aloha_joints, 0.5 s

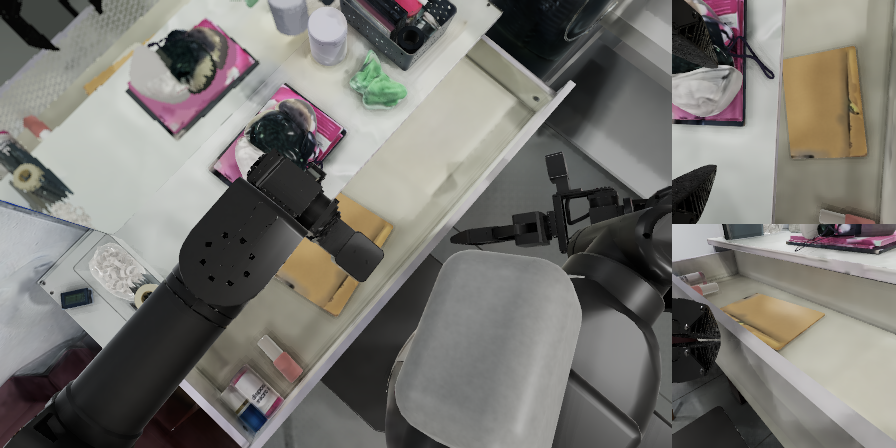R joints 86 -12 -44 -149 -109 49 2, 123 -198 -33, 58 57 -58, -41 -41 -81, 0. L joints 69 151 85 -116 4 1 -87, 377 -4 128, 17 1 -98, -4 100 0, 92. Camera 227 43 792, 11 -13 -99, -75 -66 0
[1.196, 2.643, 1.481, -2.023, 0.065, 0.013, -1.523, 1.00, 1.497, -0.206, -0.772, -2.608, -1.909, 0.860, 0.039, 0.00]

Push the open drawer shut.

[1.196, 2.643, 1.481, -2.023, 0.065, 0.013, -1.523, 1.00, 1.472, -0.325, -0.702, -2.583, -1.938, 0.750, -0.020, 0.00]
